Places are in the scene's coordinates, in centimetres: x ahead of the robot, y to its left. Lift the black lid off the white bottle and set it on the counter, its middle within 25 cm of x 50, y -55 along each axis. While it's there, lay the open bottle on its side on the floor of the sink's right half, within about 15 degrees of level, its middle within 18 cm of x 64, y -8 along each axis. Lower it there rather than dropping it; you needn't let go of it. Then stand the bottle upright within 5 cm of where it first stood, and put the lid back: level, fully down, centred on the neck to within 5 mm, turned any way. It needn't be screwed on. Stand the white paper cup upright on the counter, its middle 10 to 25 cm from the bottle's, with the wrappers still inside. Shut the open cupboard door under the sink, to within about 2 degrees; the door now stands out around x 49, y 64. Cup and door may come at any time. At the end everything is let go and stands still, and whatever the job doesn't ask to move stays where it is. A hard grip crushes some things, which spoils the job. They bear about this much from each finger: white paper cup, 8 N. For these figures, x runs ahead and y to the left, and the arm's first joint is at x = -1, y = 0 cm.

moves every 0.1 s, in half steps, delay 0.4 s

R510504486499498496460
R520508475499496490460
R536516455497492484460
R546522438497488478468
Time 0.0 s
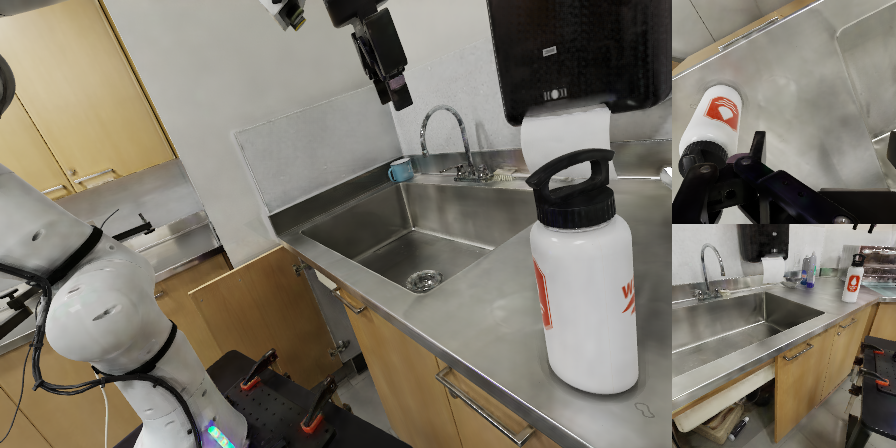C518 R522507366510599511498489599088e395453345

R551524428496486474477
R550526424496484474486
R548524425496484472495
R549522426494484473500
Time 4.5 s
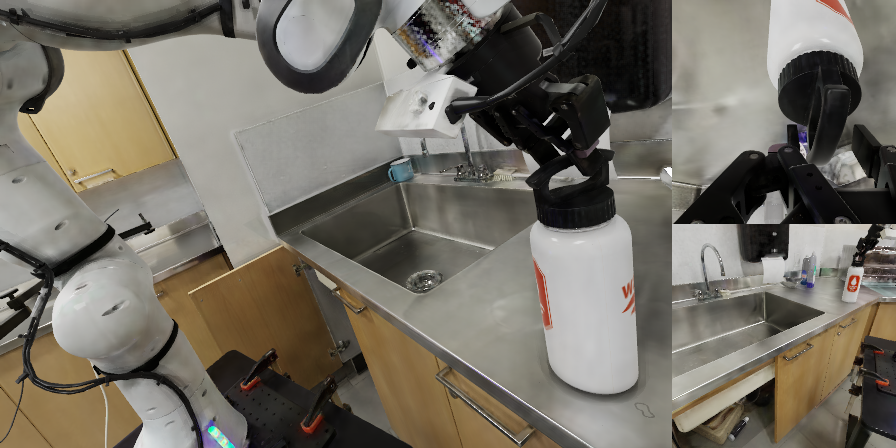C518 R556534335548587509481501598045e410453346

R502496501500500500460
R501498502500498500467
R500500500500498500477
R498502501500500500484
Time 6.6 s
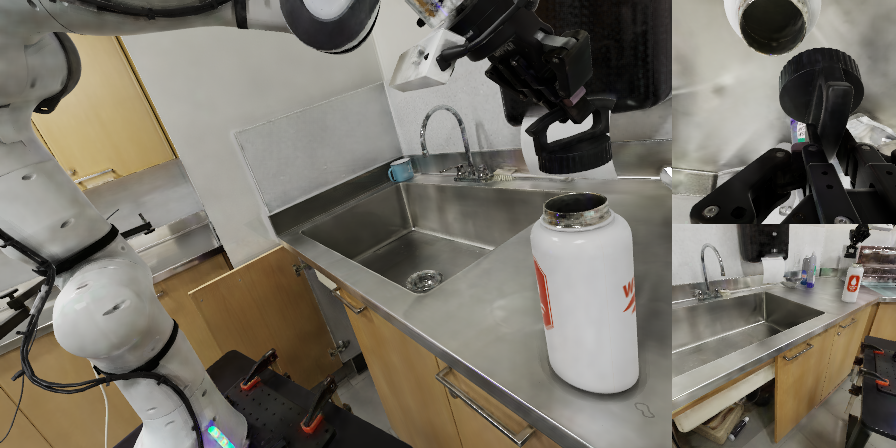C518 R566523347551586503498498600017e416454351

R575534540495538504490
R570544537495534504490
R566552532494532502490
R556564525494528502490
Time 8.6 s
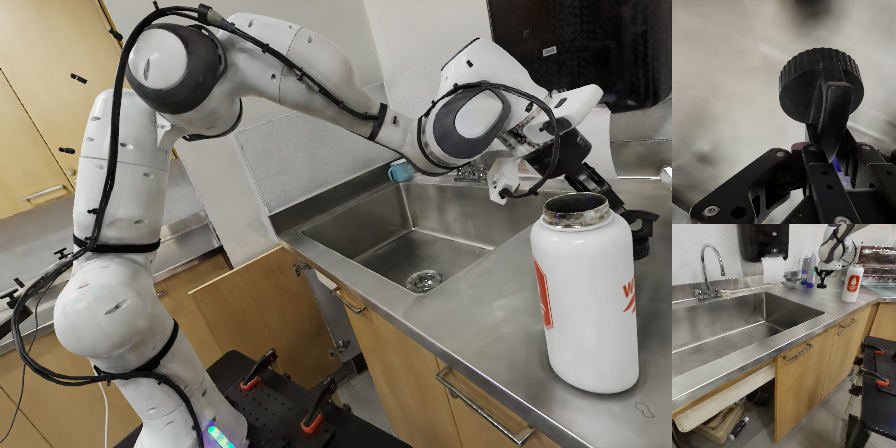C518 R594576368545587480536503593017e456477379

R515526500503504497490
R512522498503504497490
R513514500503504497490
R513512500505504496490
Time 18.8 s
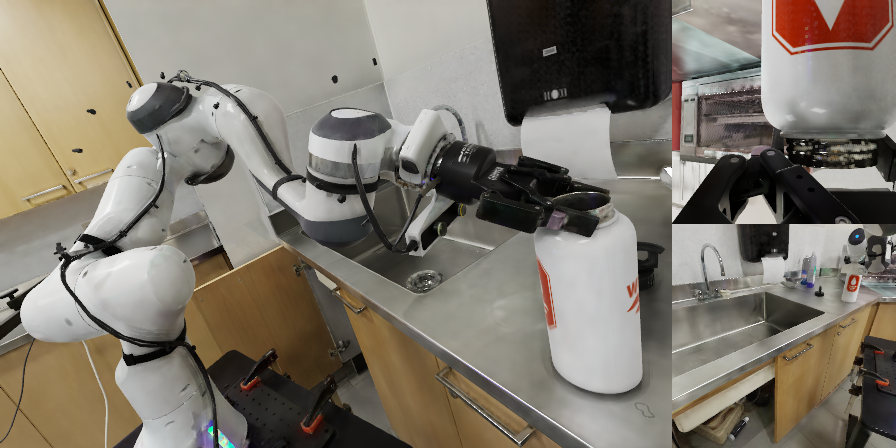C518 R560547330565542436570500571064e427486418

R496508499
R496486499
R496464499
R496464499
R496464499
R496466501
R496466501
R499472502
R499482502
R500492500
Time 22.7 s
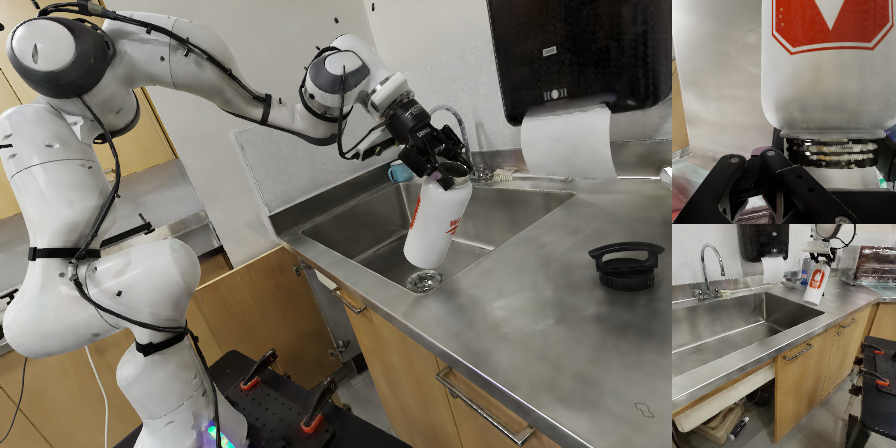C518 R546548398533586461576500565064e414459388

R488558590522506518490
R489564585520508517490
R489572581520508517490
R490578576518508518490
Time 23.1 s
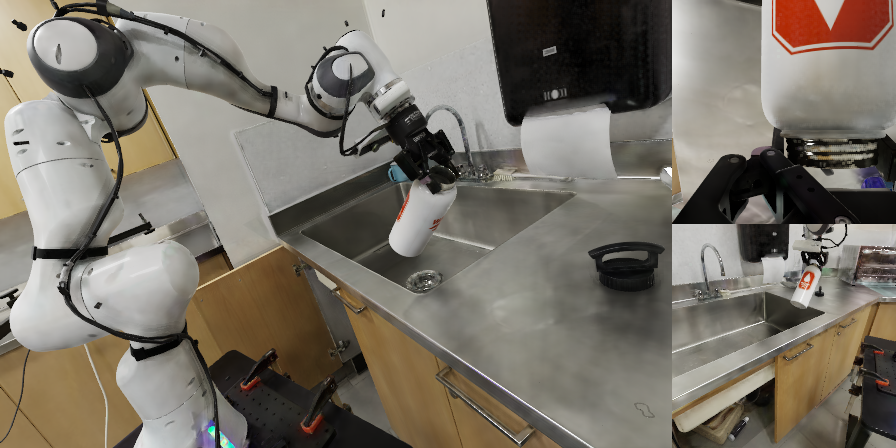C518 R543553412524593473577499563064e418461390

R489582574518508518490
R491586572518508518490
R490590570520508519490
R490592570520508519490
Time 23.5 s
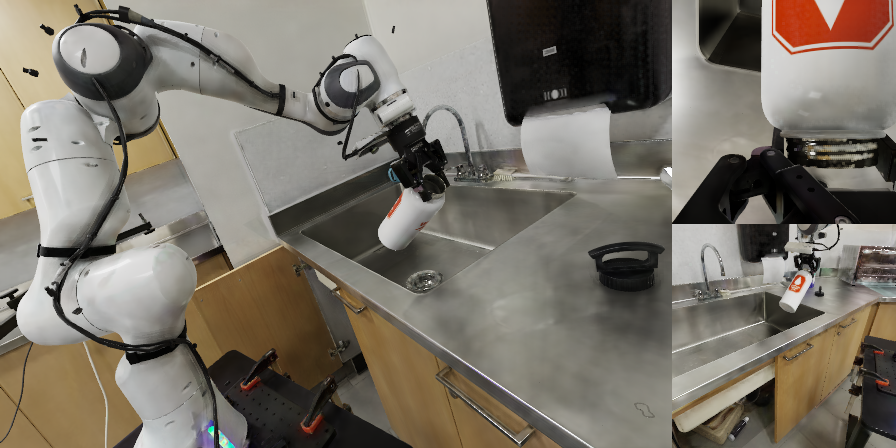C518 R540561424516597484579498562064e421464393

R490594568520508519490
R490594568522508518490
R490594568522510518490
R491596567522510518490
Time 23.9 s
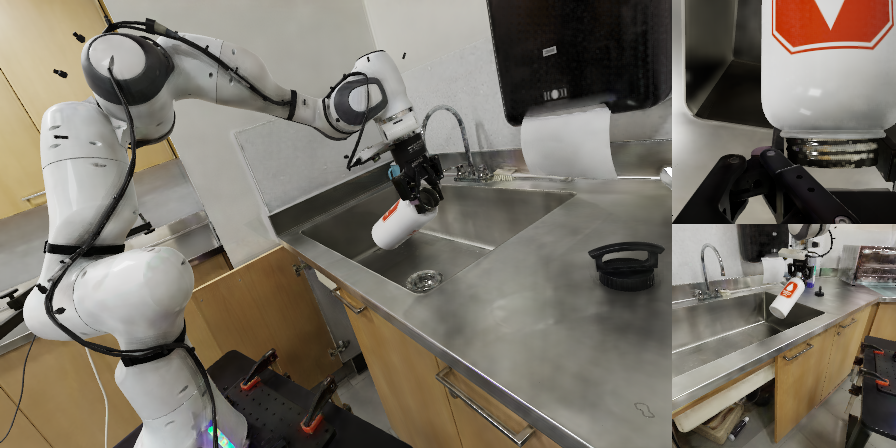C518 R537571435507600493580498561064e425468398

R493600565522510516490
R495602564522510516490
R495606560519510515490
R498610555519510515490
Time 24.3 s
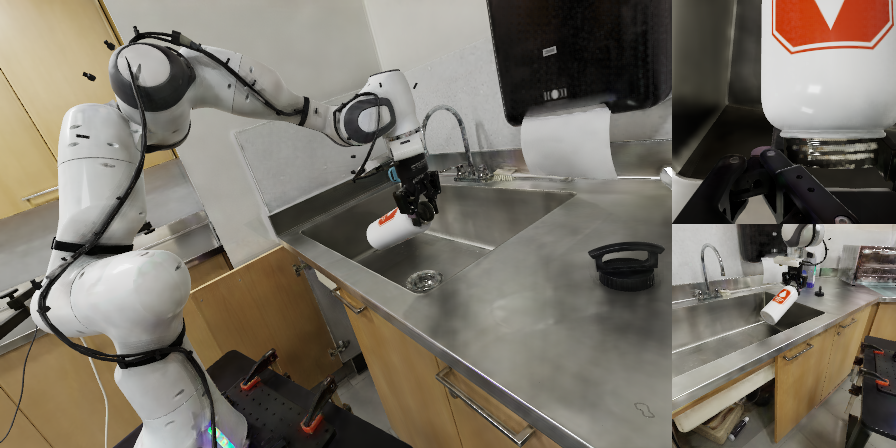C518 R534581444498600504581499559064e430472402

R499614552519510513490
R501618546518510511490
R502622541516510512490
R502622535516510512490
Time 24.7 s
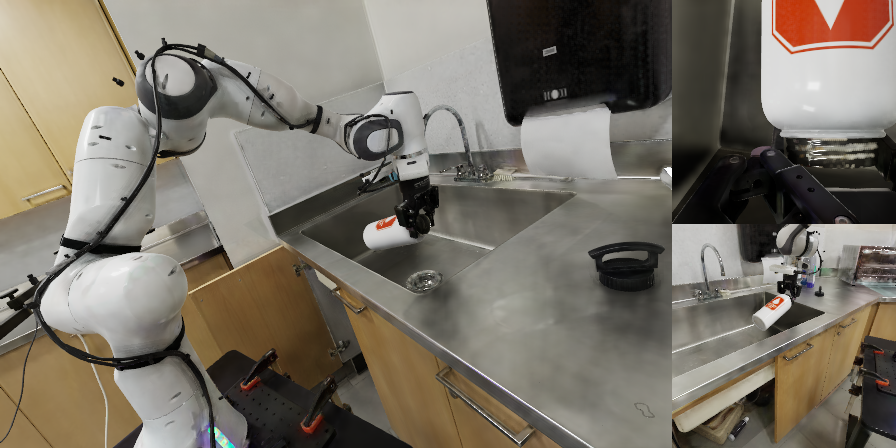C518 R531593453490599514581500558064e435478405

R503626530514510510490
R505628524513512509490
R504628520511512507490
R503630516511512507490
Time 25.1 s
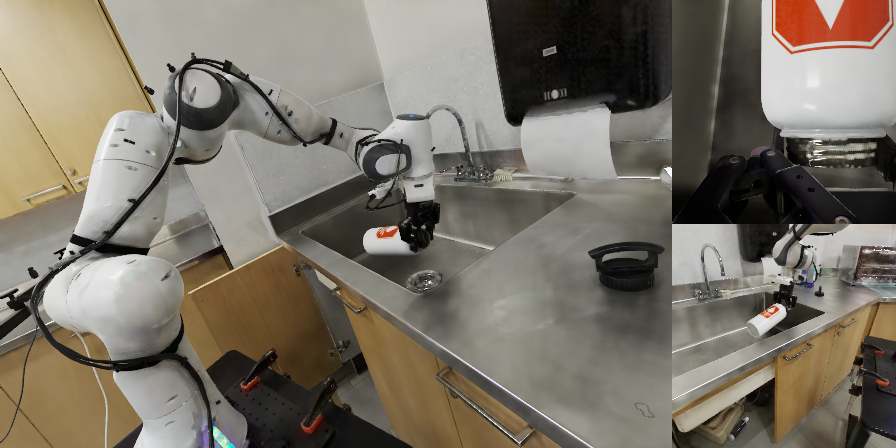C518 R530606460485597521581500558064e441485409

R504630513511510507490
R504630511511510507490
R505632509509510508490
R503630510509512508490
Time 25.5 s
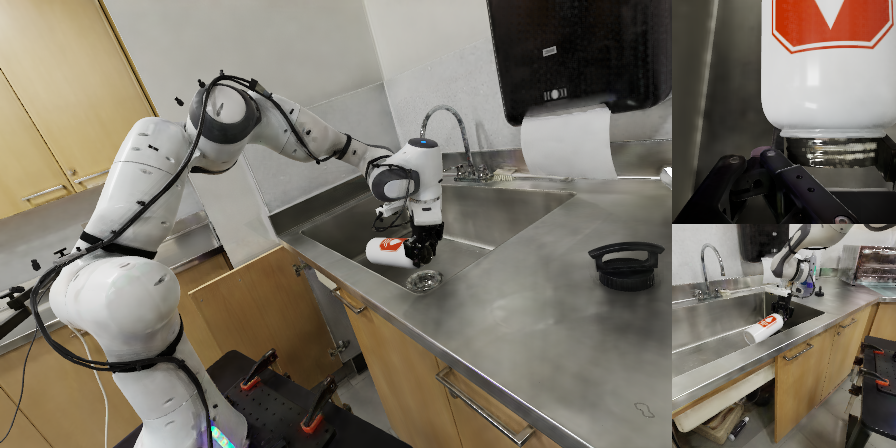C518 R529620463482595526582500558064e446493411

R502622508509512508490
R502606506508512506490
R503592503506512506490
R503580503506512505490
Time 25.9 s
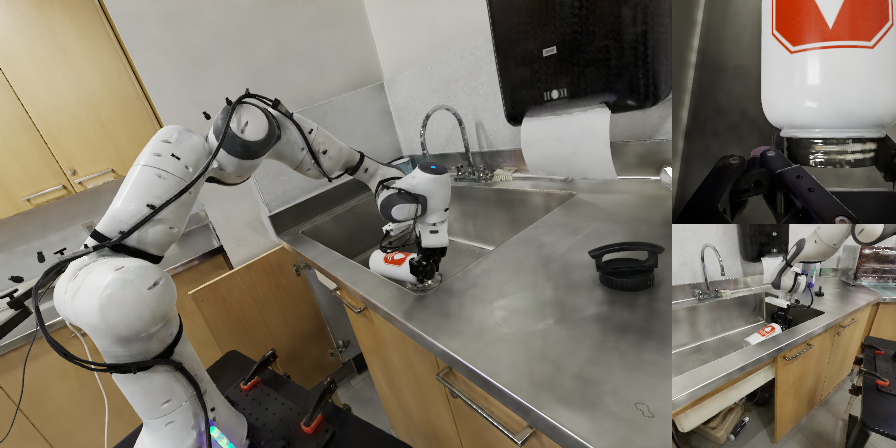C518 R529634465479593529581500558064e451502413

R501572502506512505490
R498560501506512505490
R497558497506512505490
R496554495504512505490
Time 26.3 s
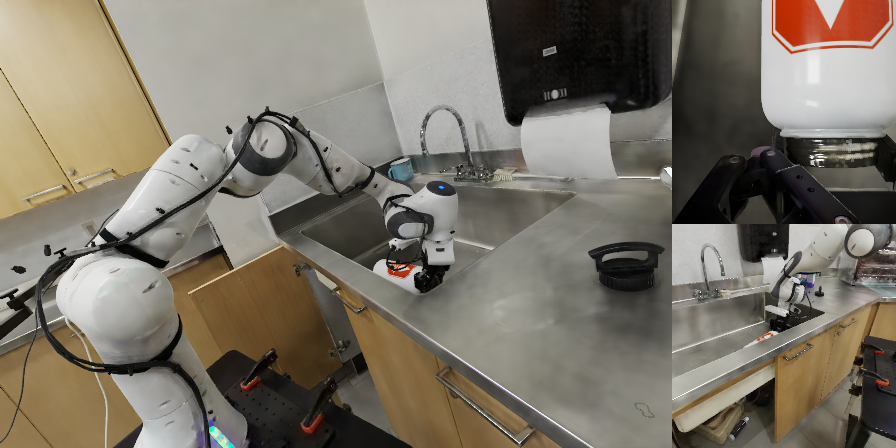C518 R529644466478593531581500558064e455510413

R496556495503512503490
R496556493503512503490
R496556493503512503490
R496556493504512505490
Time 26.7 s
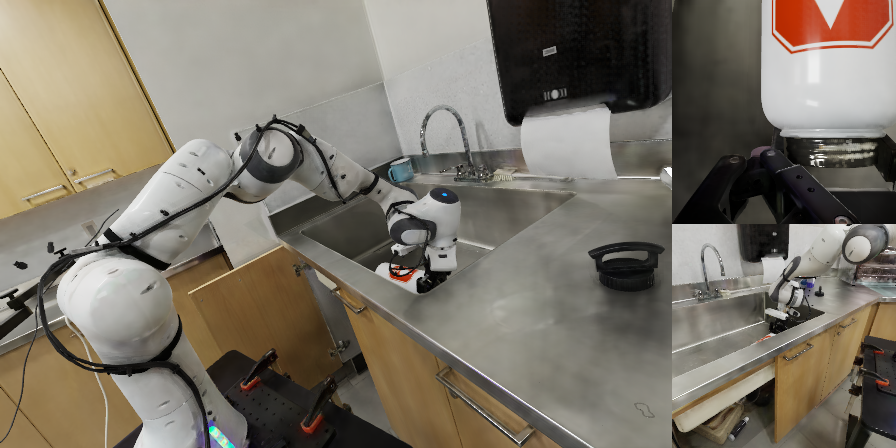C518 R530648467478592532581499558064e456513413

R496552493504514505490
R495546491504514505490
R493540492504514505490
R493538492502512506490
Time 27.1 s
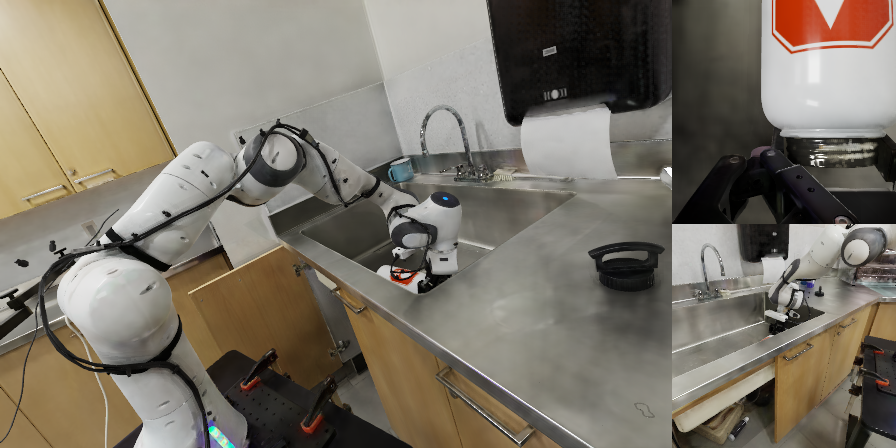C518 R530651467478592532581499559064e457515414

R494536494501512504490
R493536492501512504490
R493534492501512504490
R496524493501508504490
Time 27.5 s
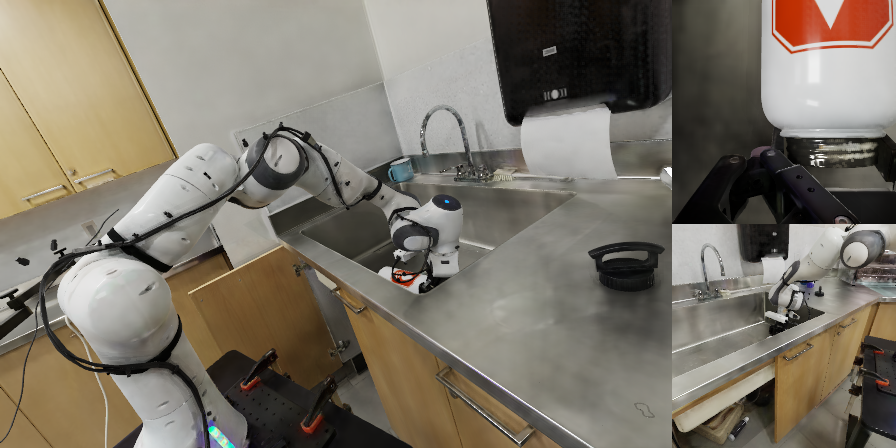C518 R530652467478592532581499558064e458517413

R498514494
R501508496
R499508496
R499508496
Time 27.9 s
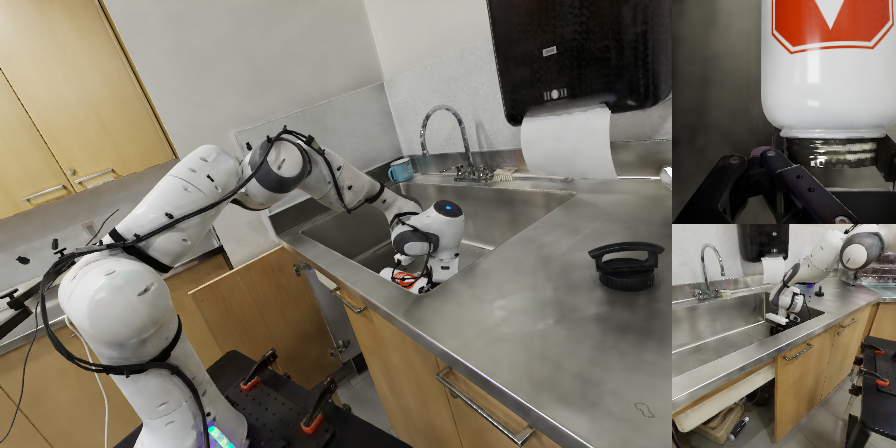C518 R529655467477591535584500555064e459518413

R499508496
R499510496
R499512496
R499512496
R499512496
R499476496
R499440496
R500392492495500497490
R498346486493500496490
R489360485493498498490
R479342479492498500490
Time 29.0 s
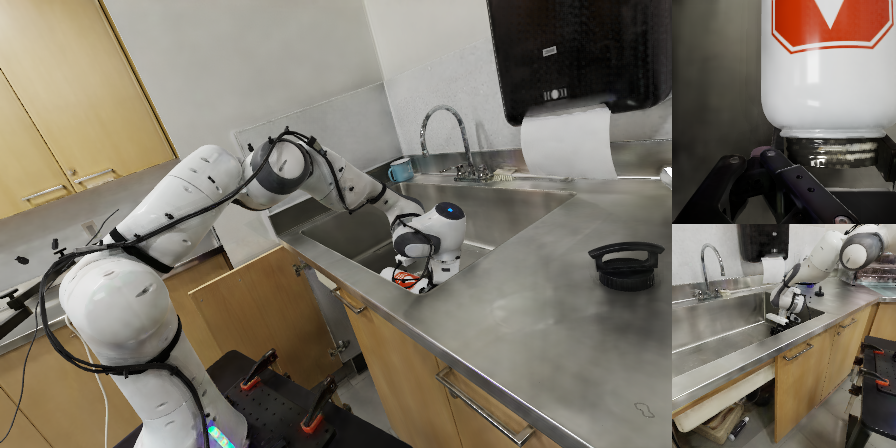C518 R530655467478591535584500554064e459516412

R470336471490498501490
R468322457485498500490
R464356463489496504490
R460350458489496504490
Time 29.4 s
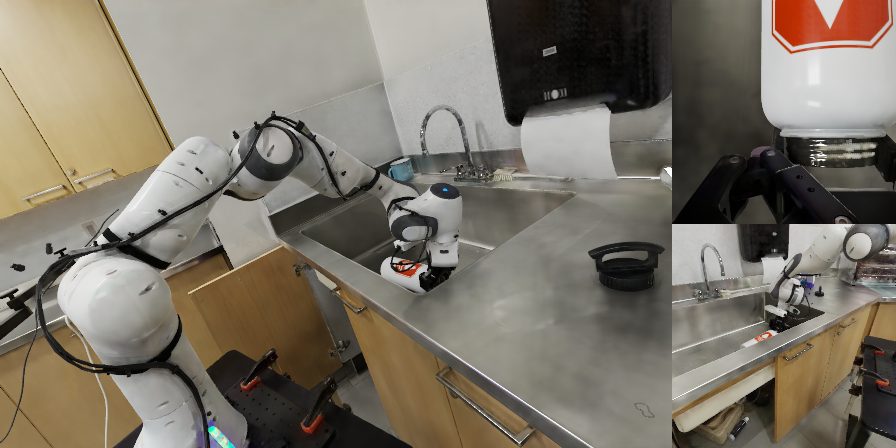C518 R534640467483593534585496553064e455508412

R464348444484496503490
R470334430479496498490
R467366441484498501490
R468364430483498499490
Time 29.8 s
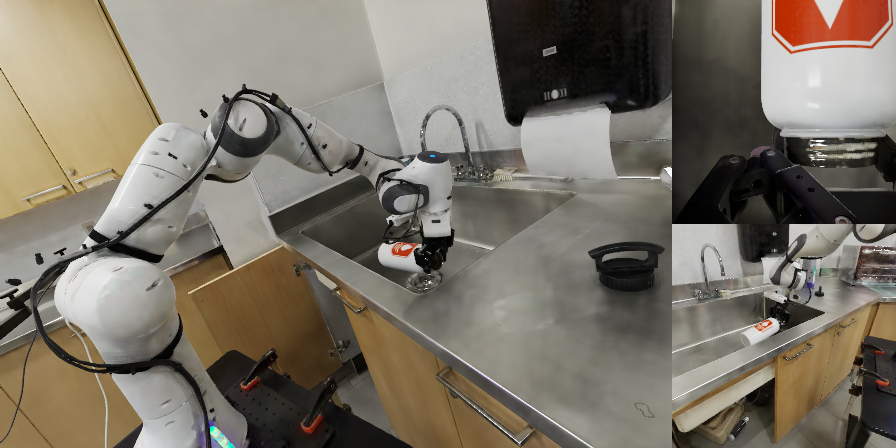C518 R536621465487595529585495553064e449495410

R470366417478496496490
R478358394470494490490
R472386416479496494490
R472384410477496494490
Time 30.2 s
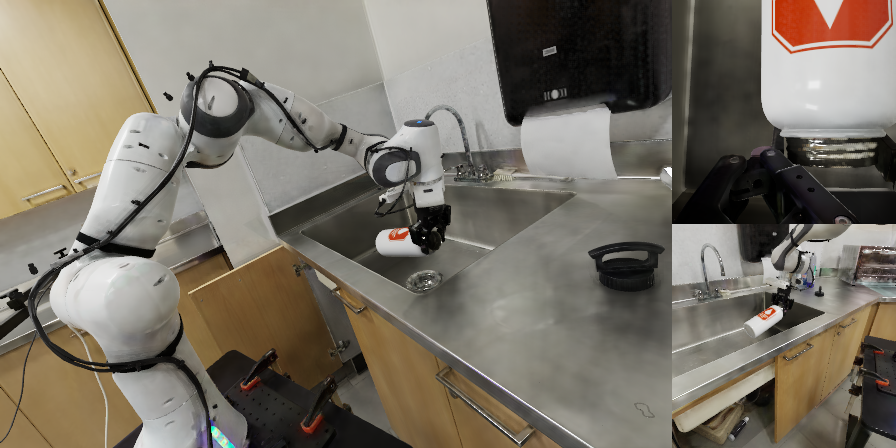C518 R538603459492598520584496554064e443485407

R475384399475496493490
R483372382467494489490
R485364375466494485490
R473396406477496492490
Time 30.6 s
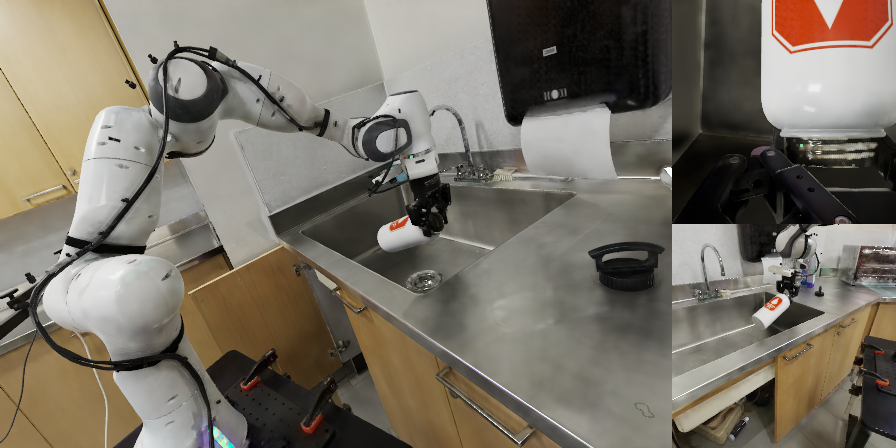C518 R541588448501600507582495557064e436477403

R473400404479498492490
R475410399477498492490
R481408384474496489490
R482410374471496488490
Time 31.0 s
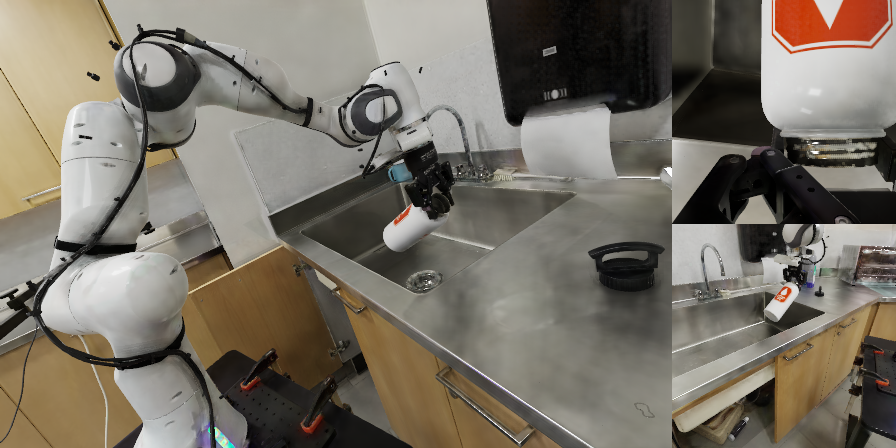C518 R545571434512599490580496560064e430470398

R483412363471496488490
R480428368474496489490
R479444377478496490490
R477456386481496493490
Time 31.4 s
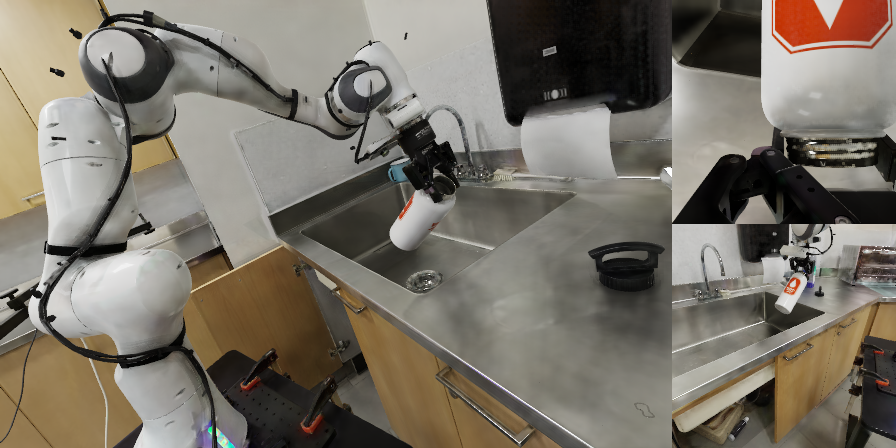C518 R548558421523595477578496562064e426464392

R479468391483496493490
R482474393483496493490
R484480392483496491490
R485486391484494490490
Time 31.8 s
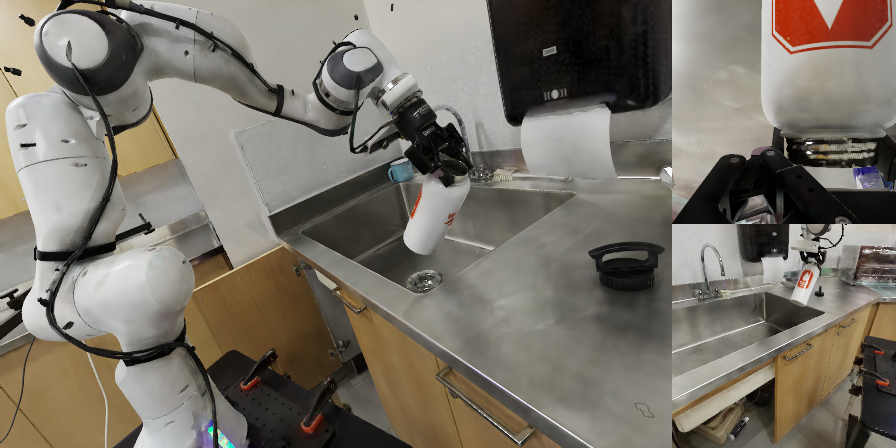C518 R551548404533587464577497564064e422459382

R485490391485494492490
R485492391485494492490
R487494391485496492490
R491494390484496490490
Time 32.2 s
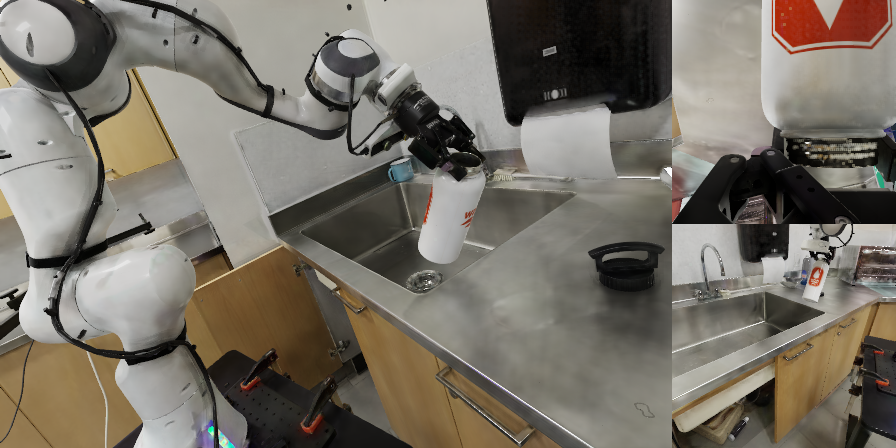C518 R553543390541579455576498565064e421456372

R493494389483496491490
R493492389482496489490
R494490391482496489490
R494490393481496487490
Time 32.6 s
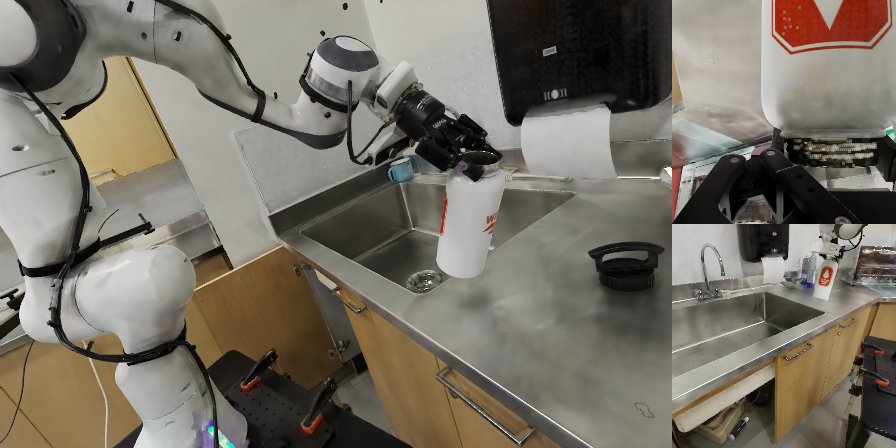C518 R554541375548572449574498567064e420455360

R496488392481496487490
R496488392479494487490
R499488394479494486490
R500492404481494487490
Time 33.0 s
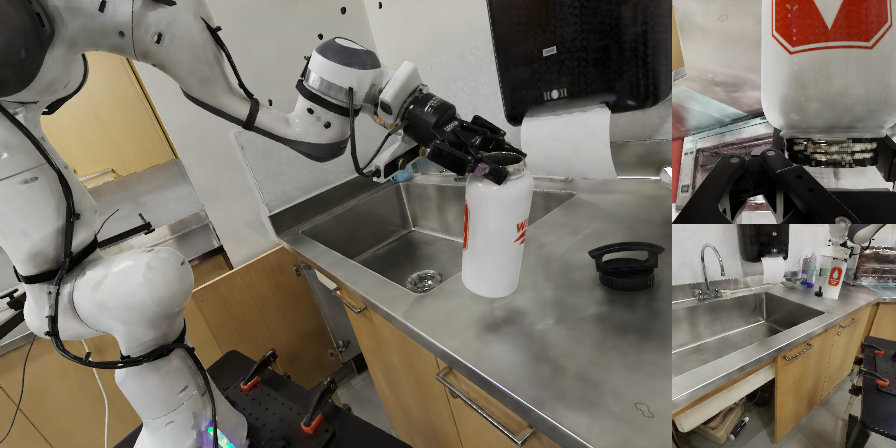C518 R556539360554563444573498568064e419454352

R499498416484494488490
R500502433487494491490
R499504454490494495490
R501510464493496496490
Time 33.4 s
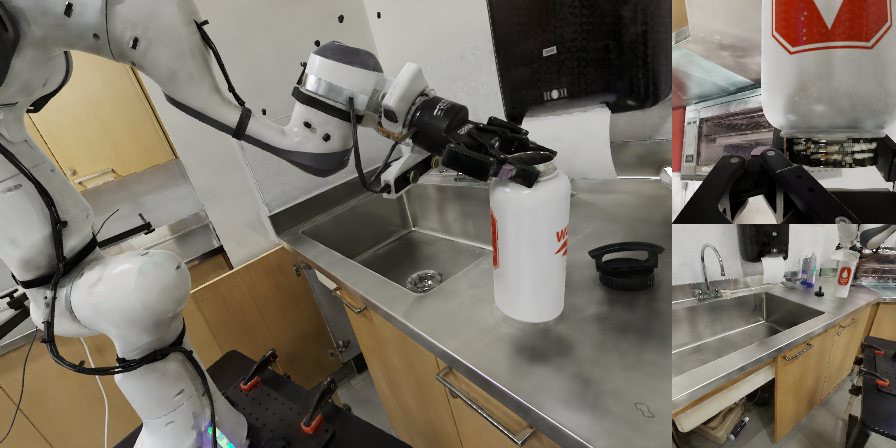C518 R558537344559552439572499569064e418454346

R503514470495496497490
R505518469495496497490
R505518467493496498490
R503516470491496499490
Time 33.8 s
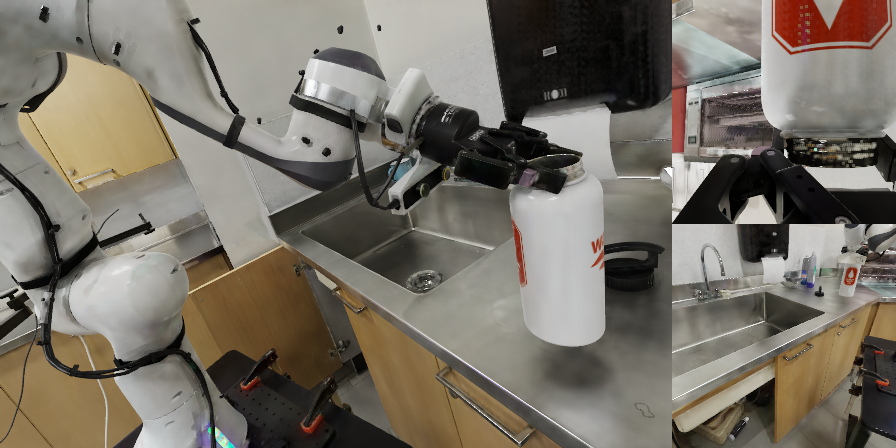C518 R558537337562547437572499570064e417455344

R504516472491498499490
R504514472491498499490
R504514472491498499490
R503510476491498499490
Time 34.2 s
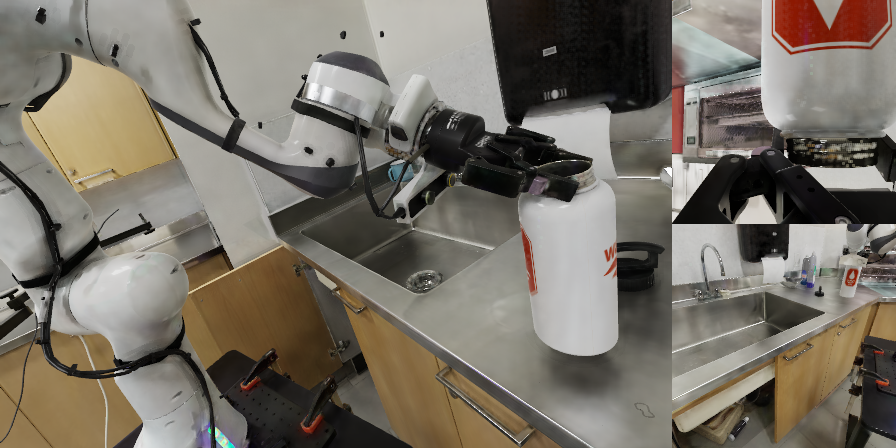C518 R559539334563546437571498570064e417455345

R502506480494498500490
R502502485494496500490
R502500487494496500490
R502500485
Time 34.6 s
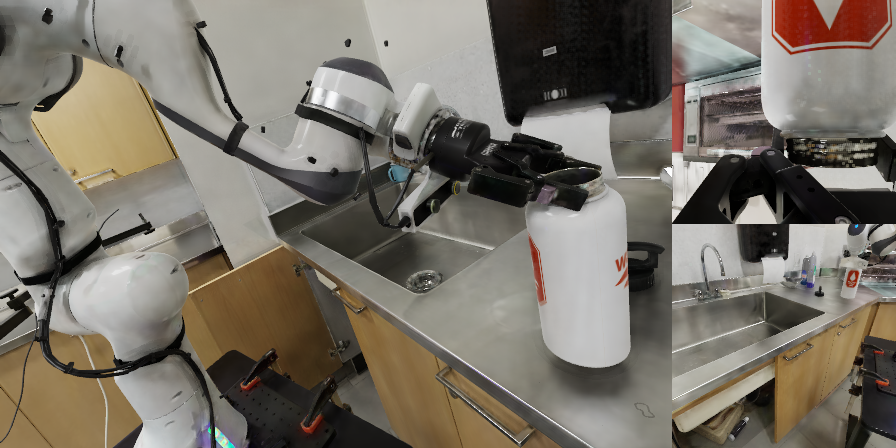C518 R560541332563544436571499570064e418454347

R502500485
R500502487
R498502492
hold
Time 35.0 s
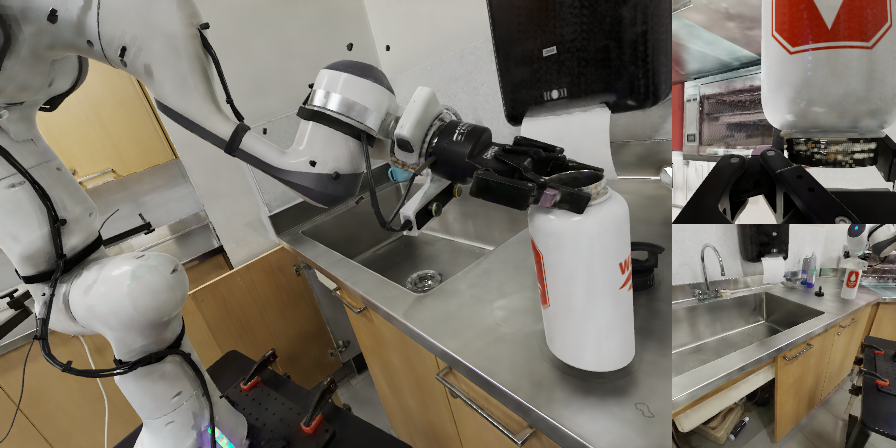C518 R560541332564543436571499571064e419454349

hold
hold
hold
hold
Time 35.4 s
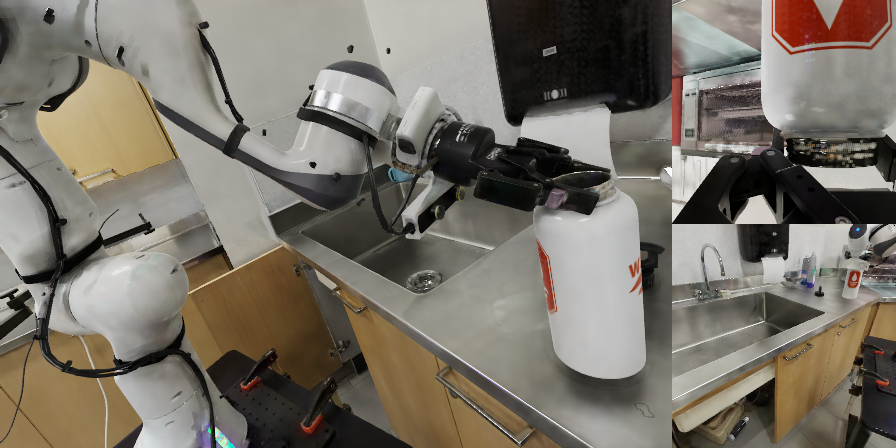C518 R560541330564542436570501571064e419454348

hold
R503508497502500501490
R506516492505500503490
R509522489506500505490
R510524484506502506490
R511518488
R512510492
R511504496
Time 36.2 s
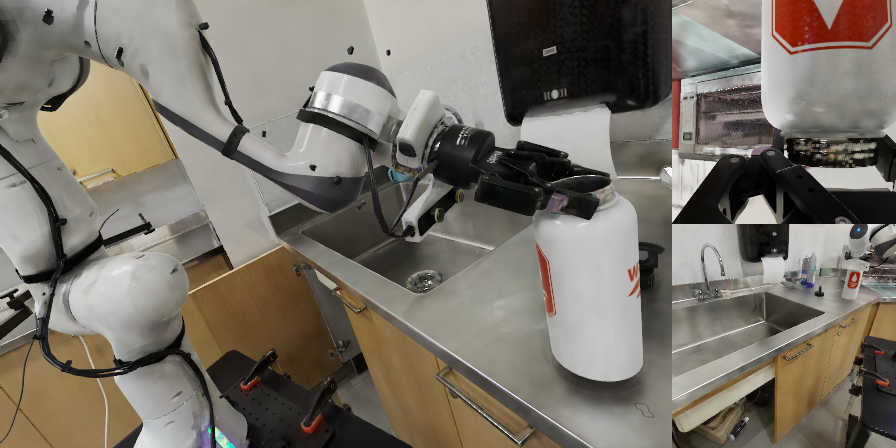C518 R560543329565544438569500572064e419454349

R512502498
R510502497
R510504497
R507504496
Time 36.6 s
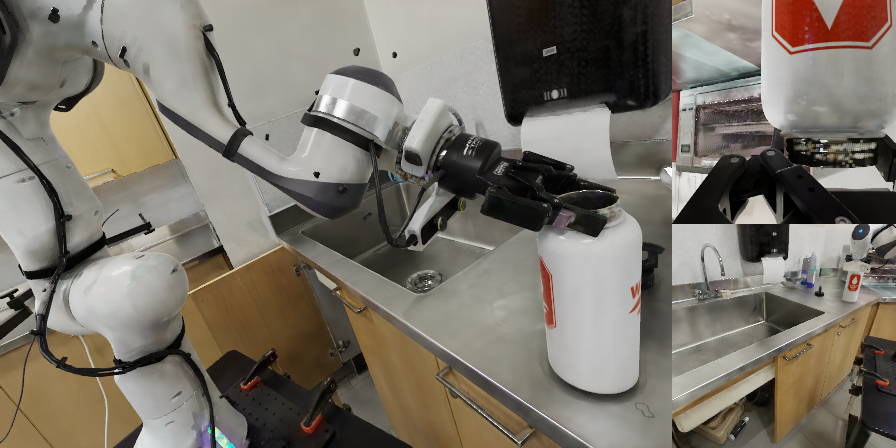C518 R560546328564547439569500572064e421455353

R505504496
R503504495
R503504495
R501504496502504501525
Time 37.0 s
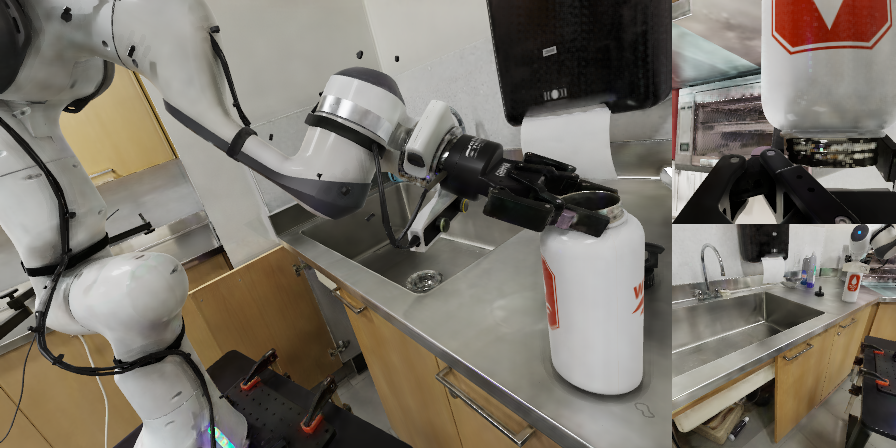C518 R561546329564546439569501572064e422455355

R501504496502504501525
R501504498501504502525
R502504499501502502519
R500504500498500501510
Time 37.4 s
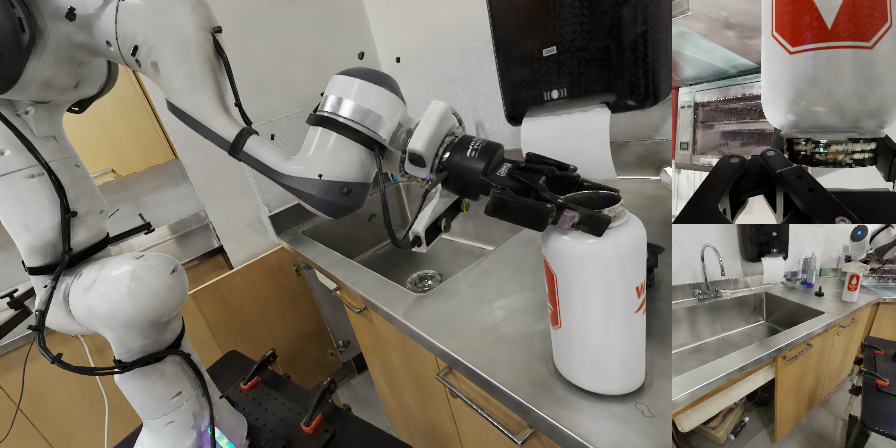C518 R561546328564546438569500572064e422455357

R498504501
R498504499
hold
hold
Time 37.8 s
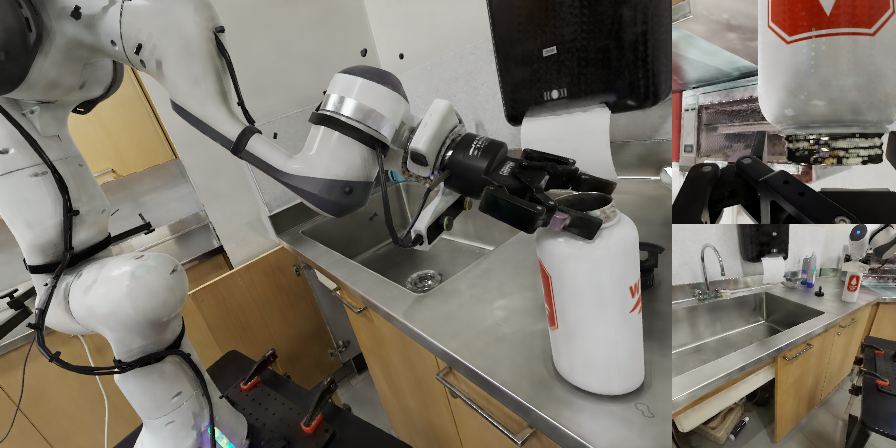C518 R562547328563546438570500571088e423455358

hold
hold
hold
hold
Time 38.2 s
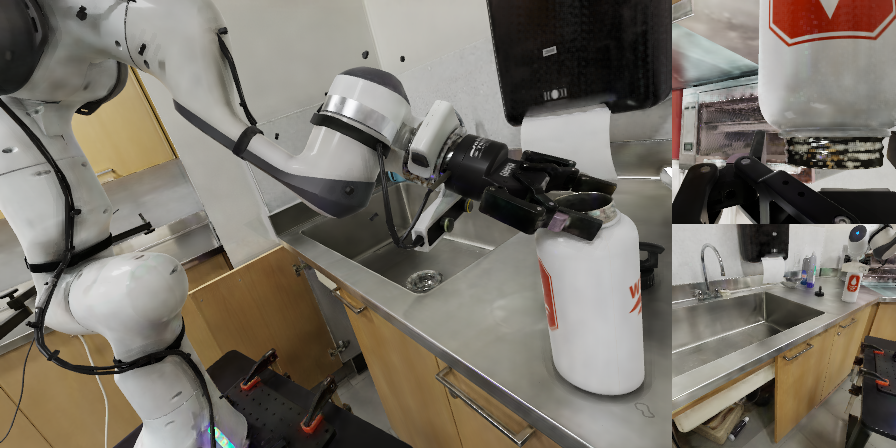C518 R562547328563546437570501571088e423455358

R486492515
R471482528
R454468548
R440458562
R431452569506498505500
R455460577509498508500
R478472578510500514500
R496484575511502515500
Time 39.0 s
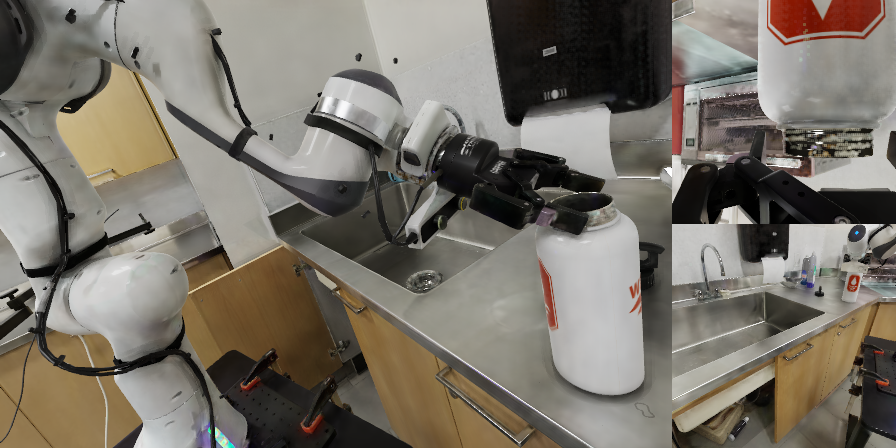C518 R559544333563544436571500571088e420455351

R519492576507504517500
R541496578505504517500
R558500579505502517500
R571506574505500517500
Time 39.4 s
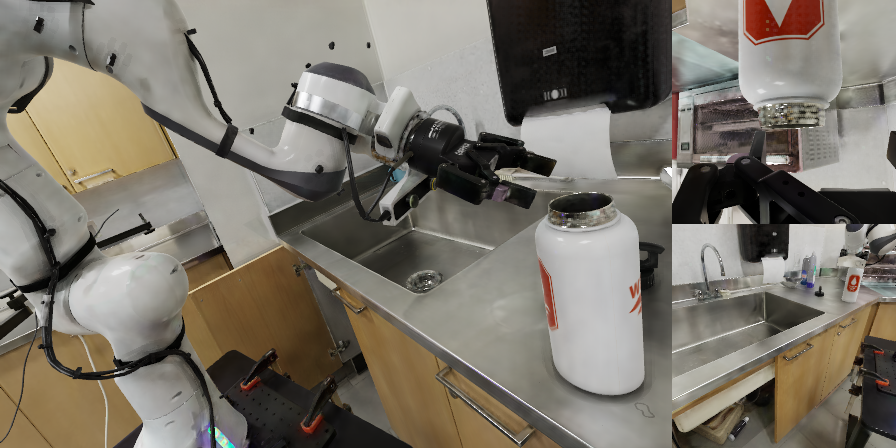C518 R555540344563550441569497572088e416455343

R579510572503498516500
R580512570500496515500
R581526561501490516460
R581544553501486518460
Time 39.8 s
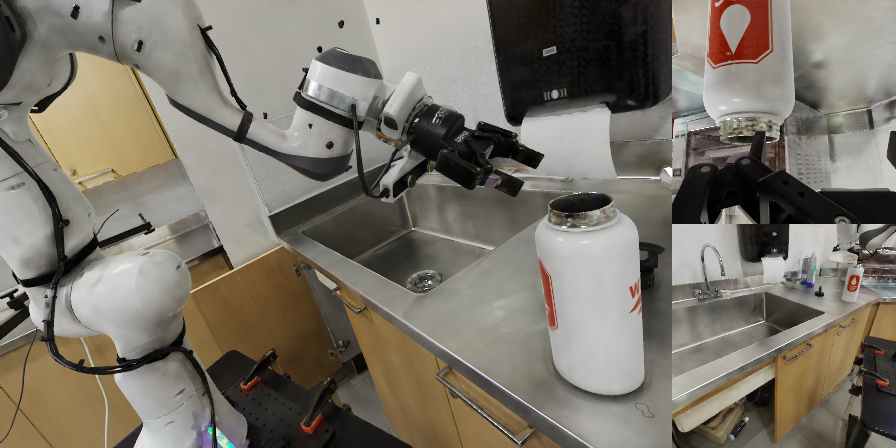C518 R559541356558561446570497572088e420455353

R580556542505482522460
R575568531507478523468
R570576524507474523477
R564584516509472522486
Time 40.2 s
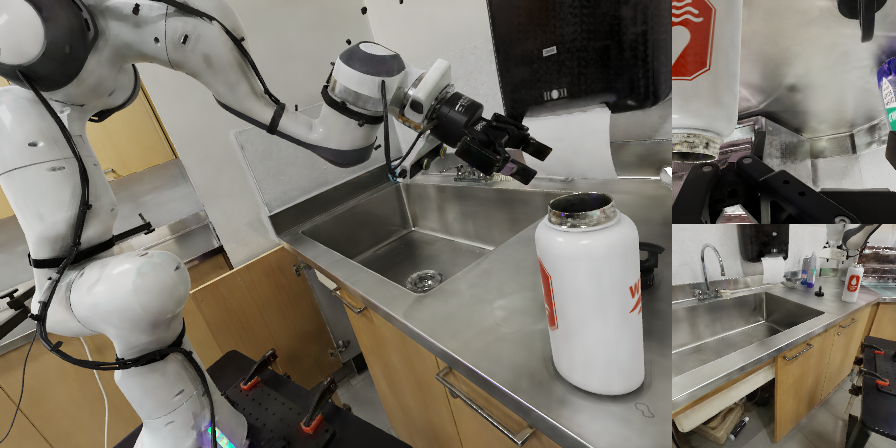C518 R569545367555569453567498574077e427458372

R555582510509472522495
R540562509507476517500
R535552510507478515500
R529544514506480513500
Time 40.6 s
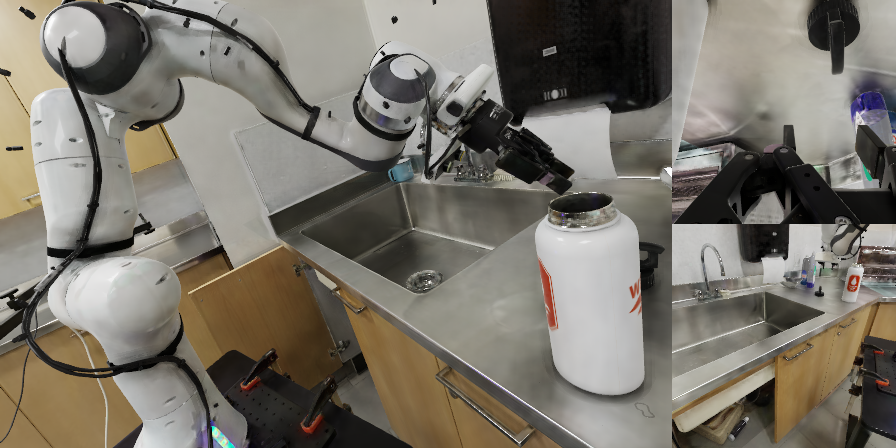C518 R578556370552577463558500582045e436464380

R526542517506482513500
R524538516505484511500
R522532516505486511500
R519528515505488509500
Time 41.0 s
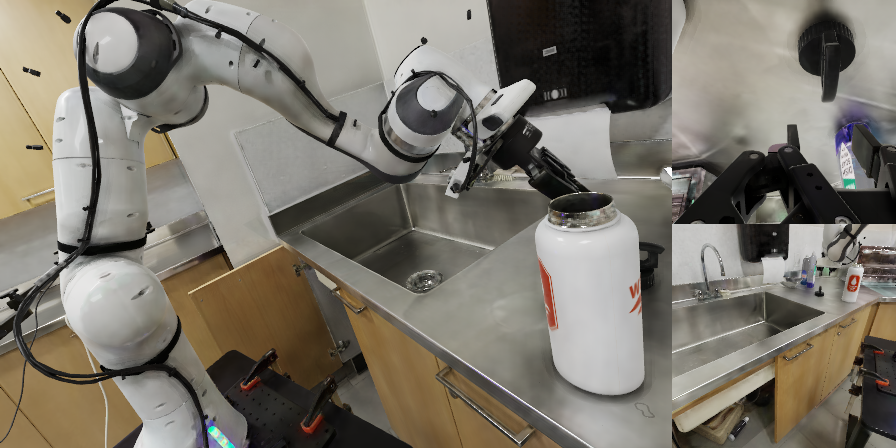C518 R583565369550582471549501587045e444468379

R517524516503490510500
R515522516502490508500
R514522517504490507500
R514524517504490507500
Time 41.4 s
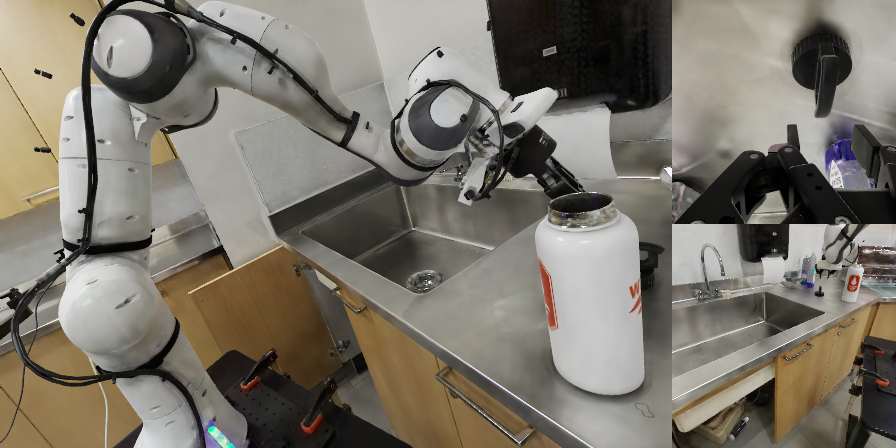C518 R586570369548584476544501590045e448470377

R511518515504492507500
R509512516502494506500
R507508517501494504500
R503506518501496504500
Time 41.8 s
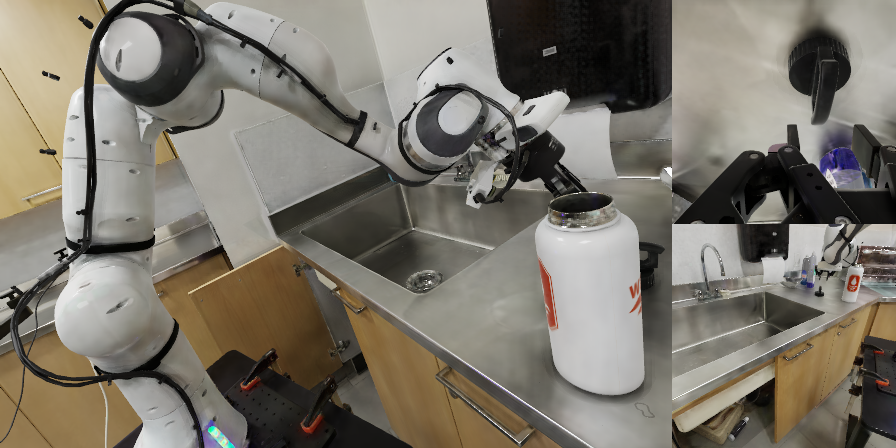C518 R587572370547586479541500591045e450471376

R503506518501496504500
R503506516
R502506514
R500504508
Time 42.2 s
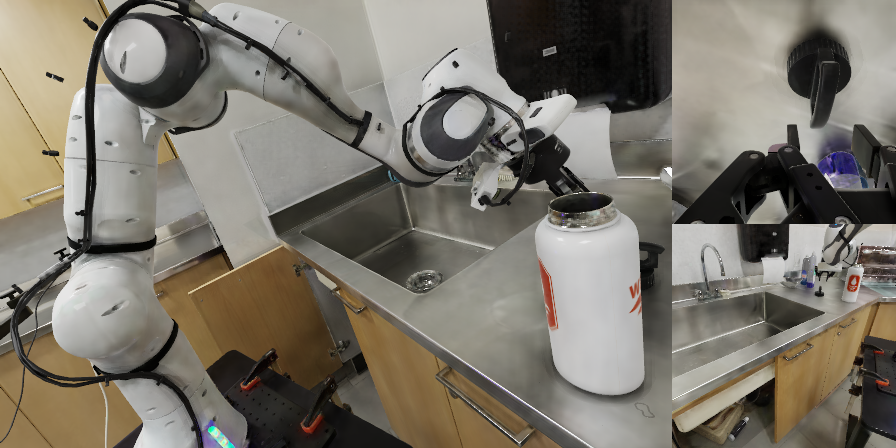C518 R588573369547586479540501592045e451472376

hold
hold
R497500497
R497500497
